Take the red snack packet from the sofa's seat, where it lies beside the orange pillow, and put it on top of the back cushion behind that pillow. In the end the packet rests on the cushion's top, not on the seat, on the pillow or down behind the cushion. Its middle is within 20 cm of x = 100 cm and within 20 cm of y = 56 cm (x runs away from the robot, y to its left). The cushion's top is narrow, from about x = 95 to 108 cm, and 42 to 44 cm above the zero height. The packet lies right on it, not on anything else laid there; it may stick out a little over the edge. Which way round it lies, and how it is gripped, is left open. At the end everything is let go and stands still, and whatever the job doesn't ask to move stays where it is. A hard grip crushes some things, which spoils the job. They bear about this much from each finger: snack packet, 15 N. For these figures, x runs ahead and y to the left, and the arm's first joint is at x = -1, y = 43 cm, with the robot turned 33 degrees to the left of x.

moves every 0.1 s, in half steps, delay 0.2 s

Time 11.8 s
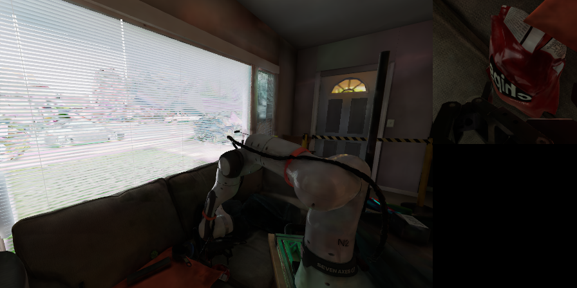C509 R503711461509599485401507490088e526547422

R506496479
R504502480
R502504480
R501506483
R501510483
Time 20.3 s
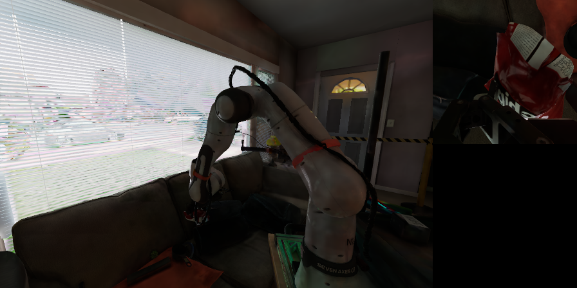C509 R470635472492595530422513439079e521491394

R362416556535454510500
R373430555533458511500
R384442551530464509500
R394456550528466508500
R416476541521474506500
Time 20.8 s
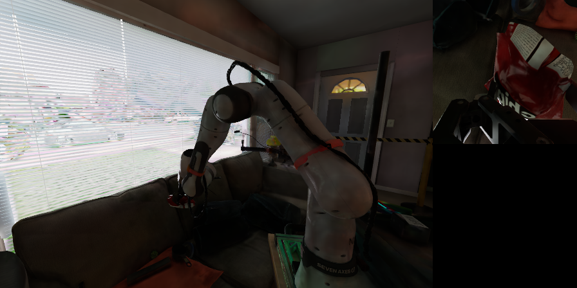C509 R448618479477587544439522424079e519490389

R415480542521476506500
R409478543521474506500
R397472547523472507500
R413480542519476509500
R411480543519476509500
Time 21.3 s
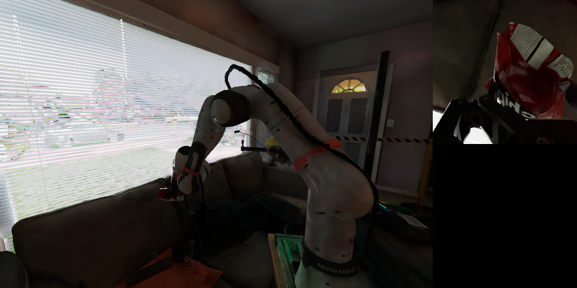C509 R436610484468581549451530418079e517492390

R405482545519474509500
R395478548520472510500
R410484541516476510500
R406484542516476510500
R401484544518474511500
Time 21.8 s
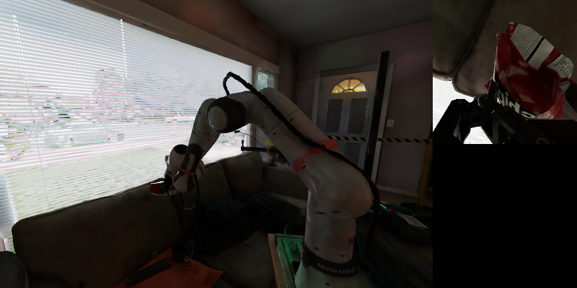C509 R423604489460575552462538416079e515497393

R389480547520472510500
R406488542516478512500
R405490545516478512500
R401492546516478512500
R394488550518476511500
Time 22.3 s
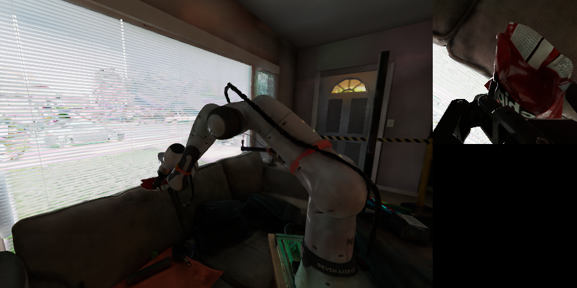C509 R410600494451570553472545415079e514504399

R415494543514482510500
R421498544513484508500
R427500542511486509500
R428498539511486509500
R435498539509488510500
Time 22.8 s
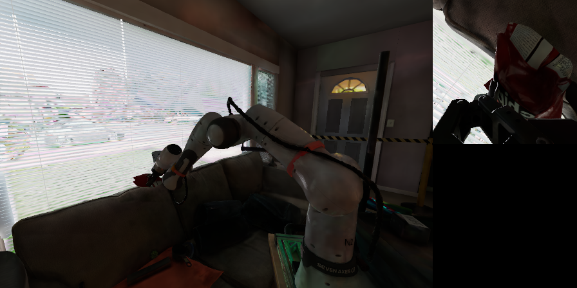C509 R397597499443564552481551416079e514514405

R450502535507492508500
R458502532506496506500
R463504530504498507500
R464502526504498507500
R465502523502498508500
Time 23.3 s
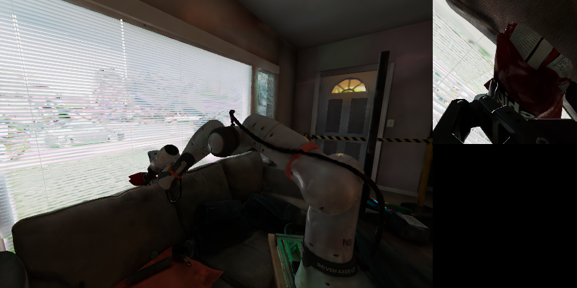C509 R390596503440561551485554417079e514524409

R470504524502498508500
R472504525502498508500
R476504524502498506500
R482504522502500506500
R487504519502500506500
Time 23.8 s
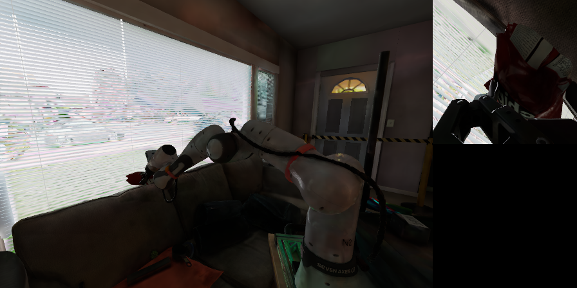C509 R385596504439561550486554417079e513530410

R491506518502500506500
R492506513500500506500
R493506513500500506500
R495506512500500506500
R495502512
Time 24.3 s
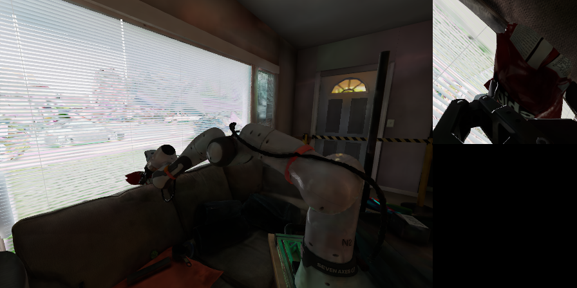C509 R384596505438560550486555418079e513534411

R495496512
R494490508
R494490502
R496492499
R497496497
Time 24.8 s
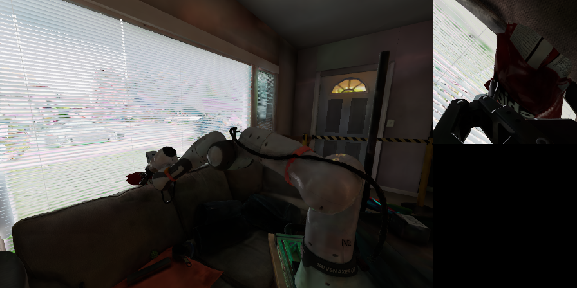C509 R384597507437559551485555418079e514538411

R499498496
R501502496
R501502496
R501502496
R501502496
R501502496
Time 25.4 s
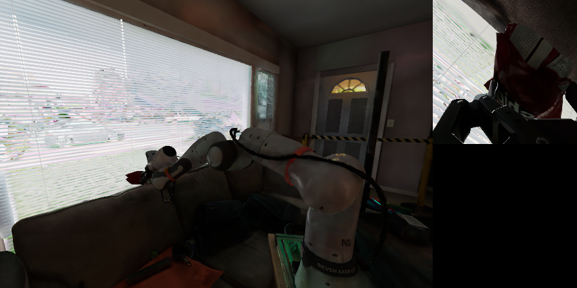C509 R383596507437558551485555418079e513539411

hold
hold
hold
hold
hold
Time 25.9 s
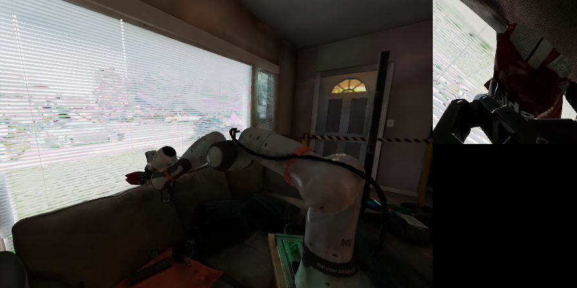C509 R383596507437559550485554418079e513539411

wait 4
R498504501
R497512503
R497518503
R495522506
R494528508
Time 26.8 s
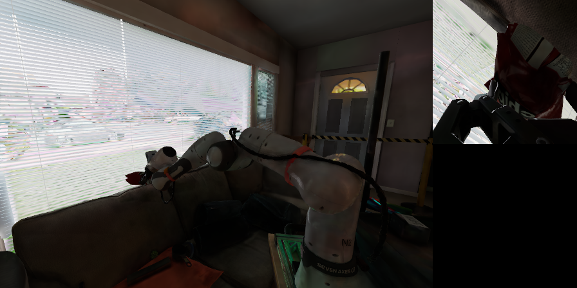C509 R383597507436558551485555418079e513539411

R492526509
R491522511
R491520511
R493514511
R493510513
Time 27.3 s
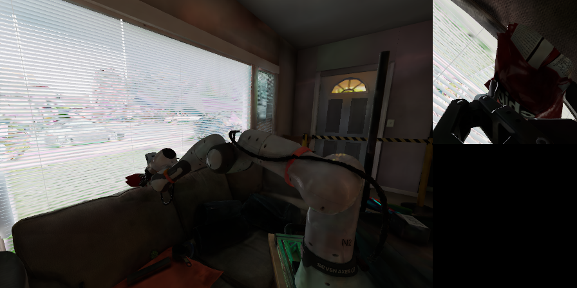C509 R383600507437559550486555418079e513541411

R495508512
R495506512
R497508509
R497508509
R497502511
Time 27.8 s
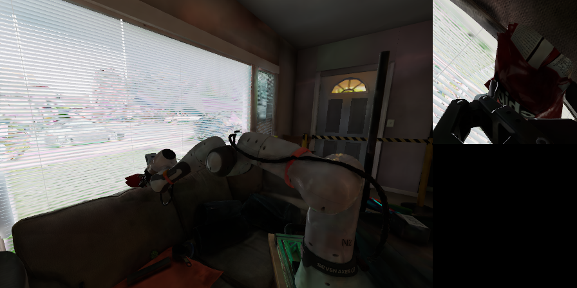C509 R382601507437559550486555418079e513544410

R499496511
R499494511
R501492510
R502492508
R502492506
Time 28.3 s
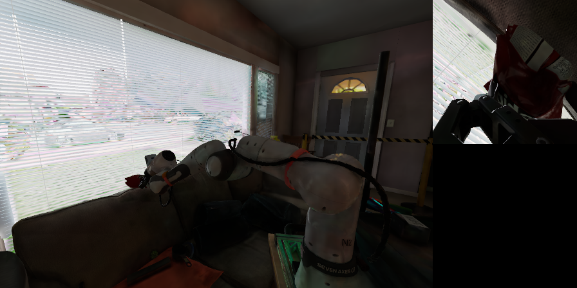C509 R382602507437559550485554417079e513548410

R502492506
R501492504
R501492504
R501492502
R501492502
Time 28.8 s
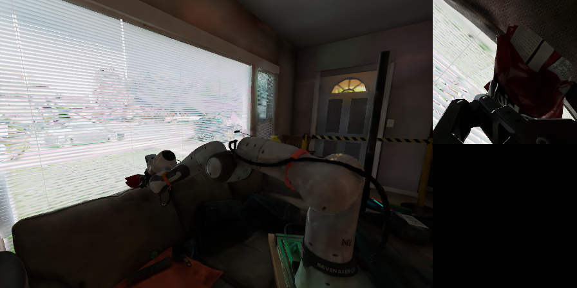C509 R382602508437559550485554417079e513549410

R501492502
R500492500
R500492500
R500492500
R500492500
R499494498
R499494498
R499496498
hold
R499502496
R499502496
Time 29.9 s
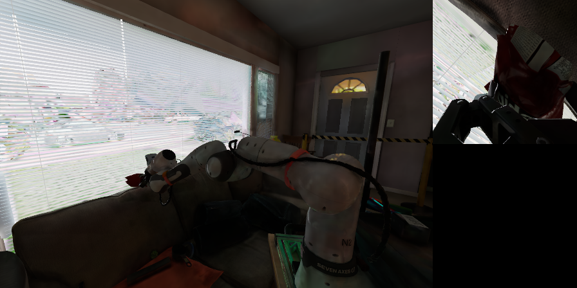C509 R382601508437559551485555418079e513548410

hold
hold
hold
R500500500501500502510
R500500500501500502510
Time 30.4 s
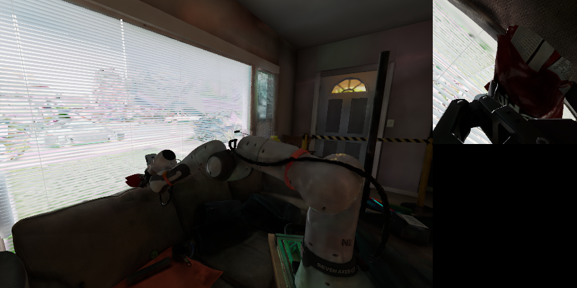C509 R382601508437559550485555418079e513548410

R500500500500500500508
hold
hold
hold
hold
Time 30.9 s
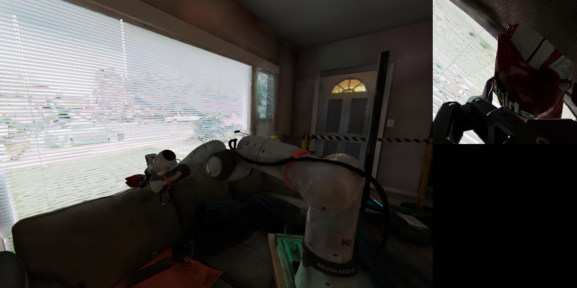C509 R382601508436558551485555418089e513546410

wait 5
R506500498
R509494495
R517486488
R524474482
R535464472
R545458463
R556446451
R566438442
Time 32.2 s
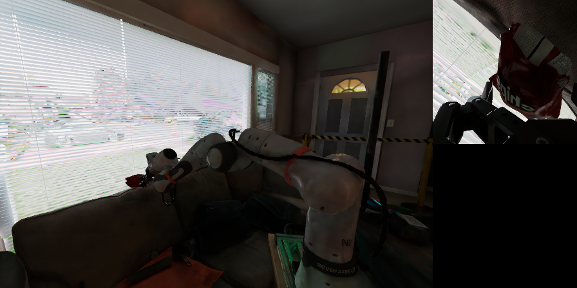C509 R385597506436557551485556418089e514535411

R565438440
R564440438
R546458448
R529476457
R513490469
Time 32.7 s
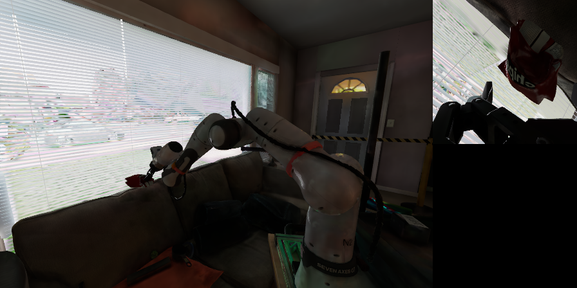C509 R394588501437558552484556419089e516515408

R500498475
R494500481
R491498486
R491496492
R494494500
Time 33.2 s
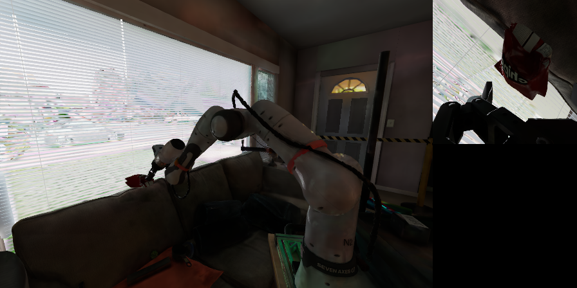C509 R397586497437559551485554417089e517508405

R497494503
R497496505
R497498505
R497500503
hold
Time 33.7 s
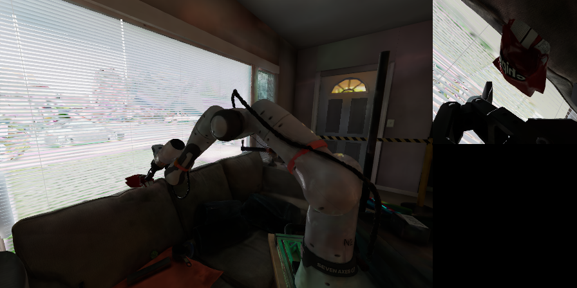C509 R397586496437559550485555418089e517508405

hold
hold
hold
hold
hold
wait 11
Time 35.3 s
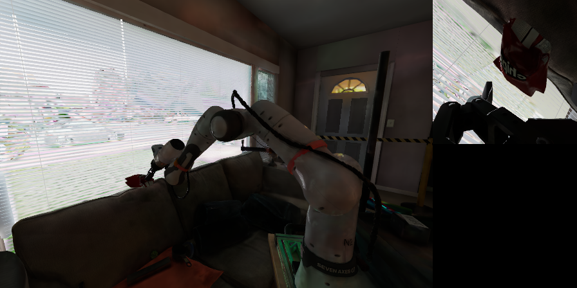C509 R396586496436558551485555418089e517508405

hold
hold
hold
hold
hold
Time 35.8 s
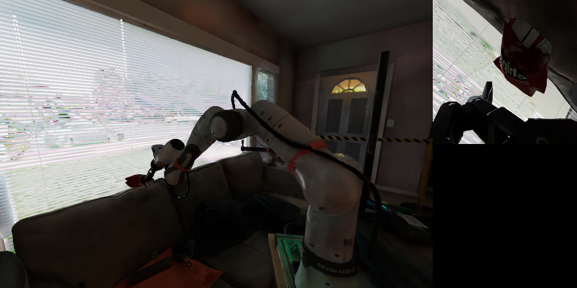C509 R396586497436558551485555418089e517508405

done
